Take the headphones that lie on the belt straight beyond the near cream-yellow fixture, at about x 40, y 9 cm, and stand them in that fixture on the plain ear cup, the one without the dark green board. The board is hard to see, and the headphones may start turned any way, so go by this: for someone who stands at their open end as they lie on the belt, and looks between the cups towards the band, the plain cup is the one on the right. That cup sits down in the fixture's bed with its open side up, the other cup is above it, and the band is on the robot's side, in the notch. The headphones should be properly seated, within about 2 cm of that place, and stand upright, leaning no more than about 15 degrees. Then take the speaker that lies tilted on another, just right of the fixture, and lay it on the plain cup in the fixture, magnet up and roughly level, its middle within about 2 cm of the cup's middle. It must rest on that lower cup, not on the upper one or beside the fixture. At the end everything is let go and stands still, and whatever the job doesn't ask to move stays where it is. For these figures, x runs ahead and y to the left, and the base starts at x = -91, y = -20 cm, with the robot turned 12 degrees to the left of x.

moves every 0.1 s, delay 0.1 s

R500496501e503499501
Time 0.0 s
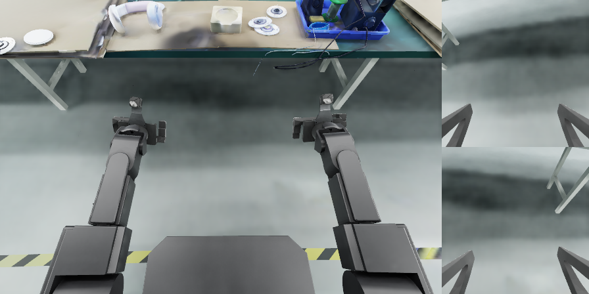C560 R571628349508551586599485500099e578606231 L435630348491553584599517500099e429606230

R502485505503497500500e511496503
R502469509506493501500e523492505
R505451512509490500500e537486508
R502436513511487499500e546480512
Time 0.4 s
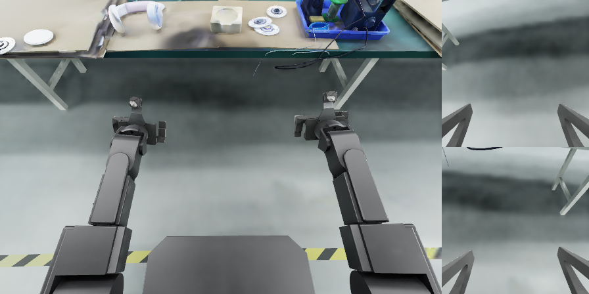C560 R571624350501549587599489505099e583604232 L435630348491553584599517500099e429606230

R494426510512483499500e551474514
R486422502512479499500e555468513
R480422491510477499500e558461512
R474426480508475498500e558455510
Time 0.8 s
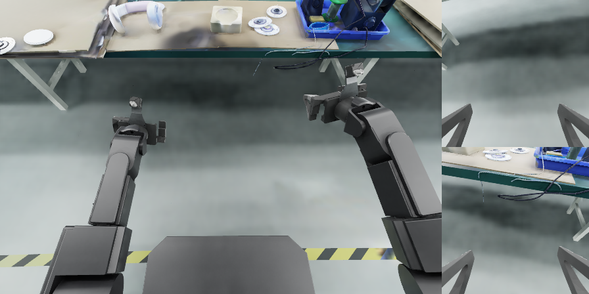C560 R568599351478539590596492527099e602594235 L435630348491553584599517500099e429606230

R468432469506472496500e555450508
R465441458503472496500e551446506
R467451450500472496500e547443503
R468461442497473495500e542442500
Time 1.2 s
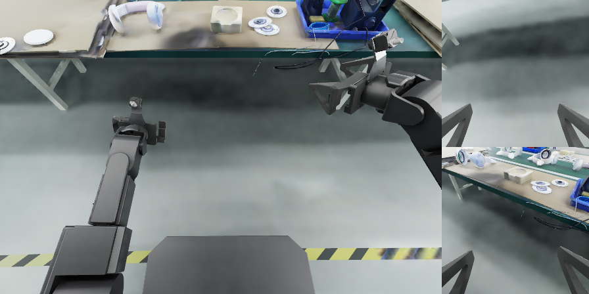C560 R555576337446536576579492561099e623576237 L435630348491553584599517500099e429606230

R474469441496476495500e535444498
R477476440495477495500e528447496
R483483445494481495500e522452495
R488486453494485496500e517460495
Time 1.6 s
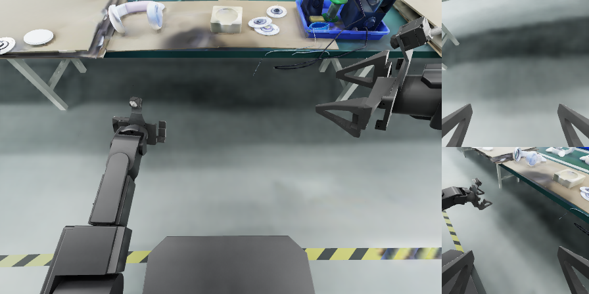C560 R545565312425546548553497585099e636554236 L435630348491553584599517500099e429606230

R491490463495489497500e511470496
R495493478498493498500e506481498
R498496491500497499500e503490499
R500498498
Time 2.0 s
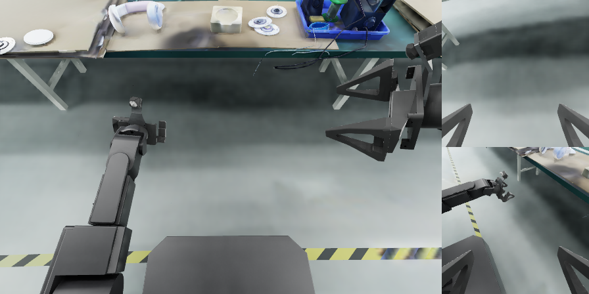C560 R543563302422550537544501590099e640546235 L435630348491553584599517500099e429606230

R499498499
R500498499
R500498499
R500498500
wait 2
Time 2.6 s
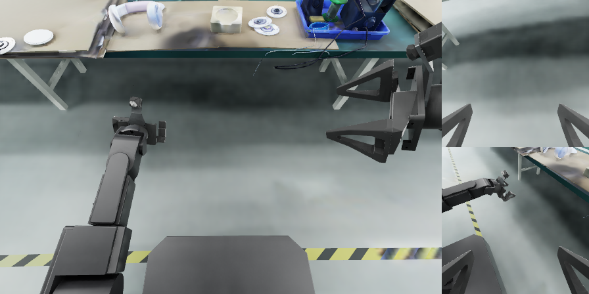C560 R543563301422550537543501590099e640545235 L435630348491553584599517500099e429606230

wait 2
L503496503500501500500e499499503
L513486511501505500500e496497511
L527472522503510500500e492494523
L541454535505515501500e487489538
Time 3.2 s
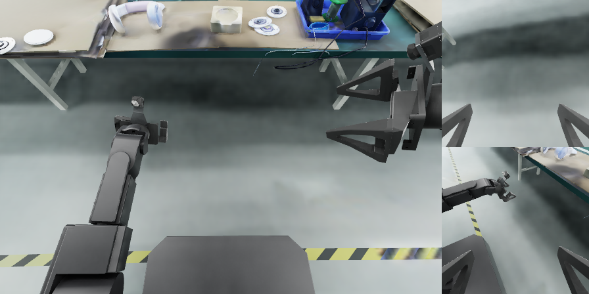C560 R543563301422550537543500590099e640545235 L441629350496554584599515494099e428605235

L549439539506519504500e483483549
L558429537507524506500e480477555
L565425530507527508500e478470559
L564425521507528513500e477462562
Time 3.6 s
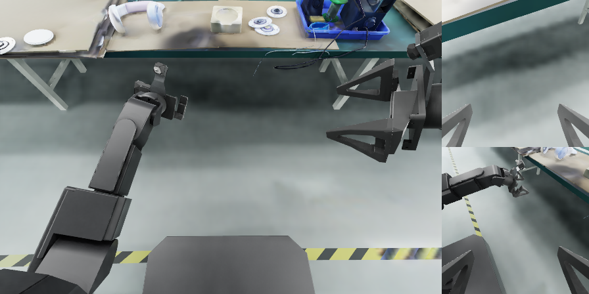C560 R543563301422550537543500590099e640545235 L463607364520550584591521465099e422597254

L562428510506529517500e476454562
L555435500505528521500e476446560
L544445491505527525500e476438556
L531456485504525529500e476432549
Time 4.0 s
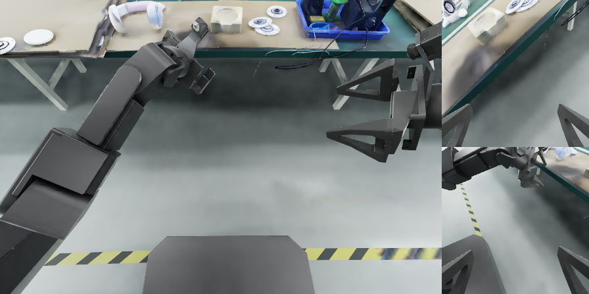C560 R543563301422550537543500590099e640545235 L484586365537554576567541438099e414581274

L515466481503522532500e477428542
L500473480502519533500e478426534
L484479481501515534500e479426525
L471483483501511535500e481427516
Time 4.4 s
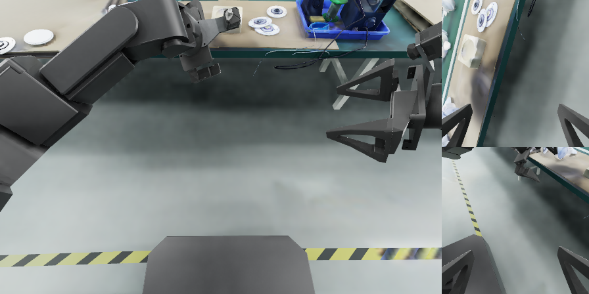C560 R543563301422550537543500590099e640545235 L489574358530570565523561424099e406554290

L461485484501508534500e482431509
L456485485500506531500e483436502
L453485487500504528500e484443497
L453485489500502525500e486450493
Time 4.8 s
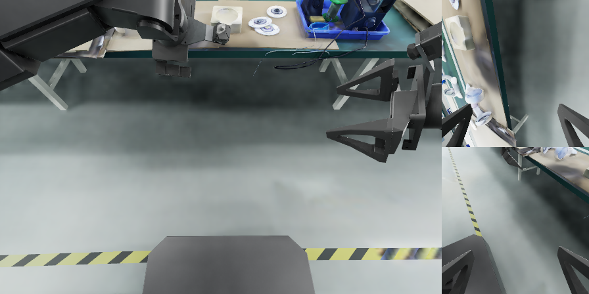C560 R543563301422550537543500590099e640545235 L471568352499579562484561422099e400526294

L458486488499501521500e488458492
L464488489499500517500e491467491
L473490491500500512500e493476492
L484494494500500507500e495485494
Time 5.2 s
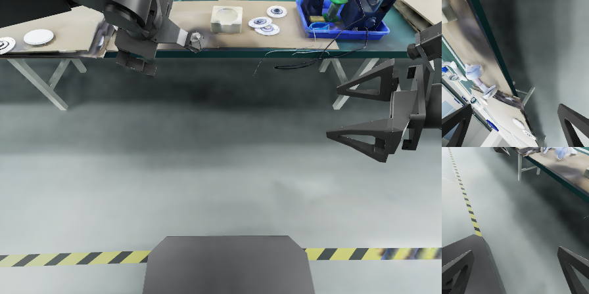C560 R543563301422550537543500590099e640545235 L457564349480577561470554421099e396513292

L493497495500501503500e497493497
L497498496
L498498497
L498498498
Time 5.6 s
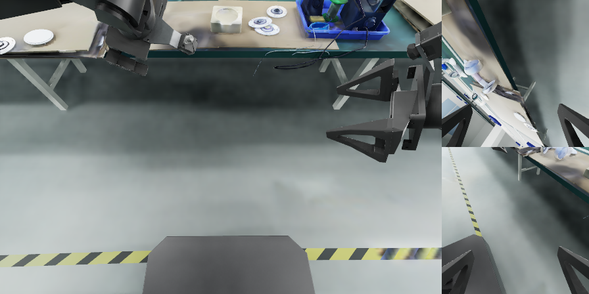C560 R543563301422550537543500590099e640545235 L456564348479577561469553421099e396510291

L498498498
L498498498
L498498498
hold
hold
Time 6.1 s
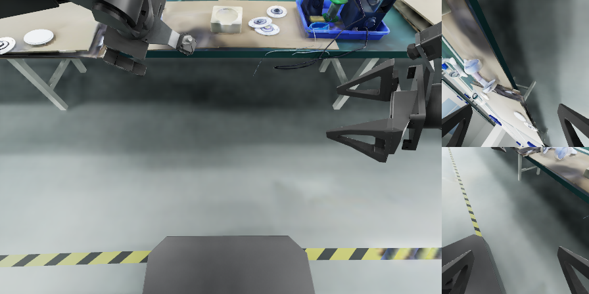C560 R543563301422550537543500590099e640545235 L455563348479576561468553422099e395510291

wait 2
B505501499
B510502498
B514504496
B518505496
B520506495
B520506495
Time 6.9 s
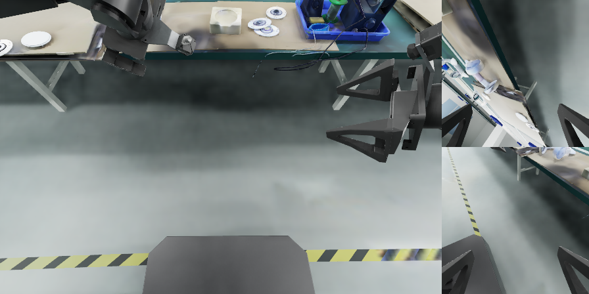C560 R541566305422550538544500590099e637548237 L454567352479576561467553422099e393514295

B520506495
B520506495
B520507495
B520507495
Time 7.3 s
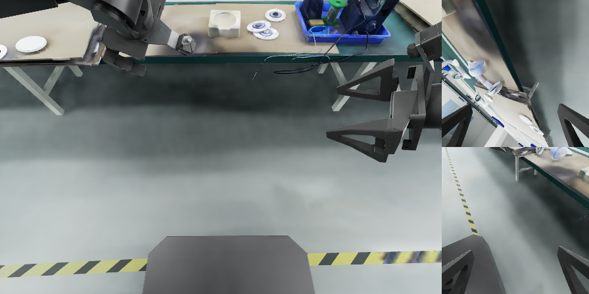C559 R549558310422550537543500590099e646540243 L461559356479576561468553422099e401506299

B520507495
B520506495
B520506495
B520506495
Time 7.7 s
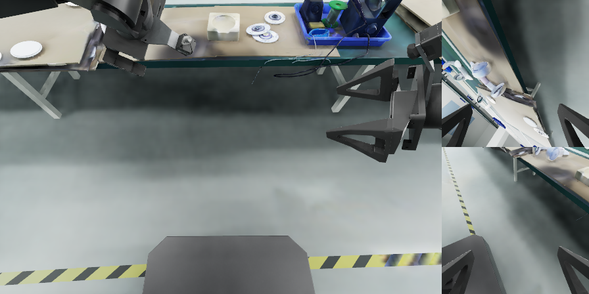C560 R542560307422550538544500590099e639542239 L455560354479576561467553422099e395507297

B520506495
B520507494
B520507495
B520507495
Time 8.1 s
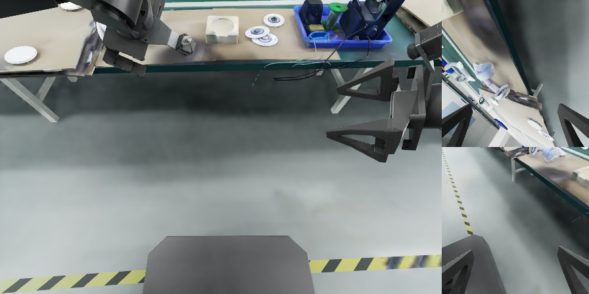C560 R546563305422550537543500590099e643545238 L459563351479576561468553422099e399510294

B520506494
B520506495
B520506495
B520506495
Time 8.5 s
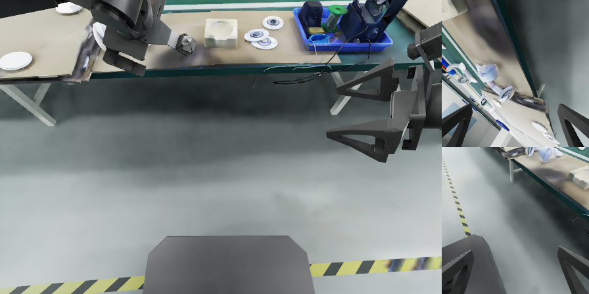C560 R544563303422550537543500590099e642545236 L457563349479576561468553422099e396510292

B520507495
B520507495
B520507494
B520507495
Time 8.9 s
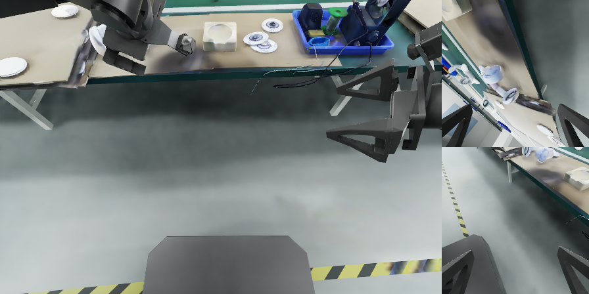C559 R546562304422550537543500590099e643544237 L459563350479576561468553422099e398510293

B520506495
B520506495
B520506495
B520506494
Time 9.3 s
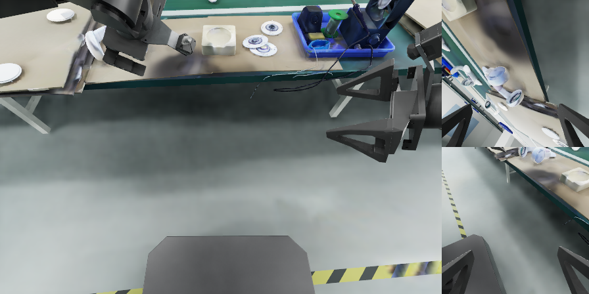C559 R544558305422550537543500590099e642540238 L457559352479576561468553422099e397506295

B520507495
B520507495
B520507495
B520506495
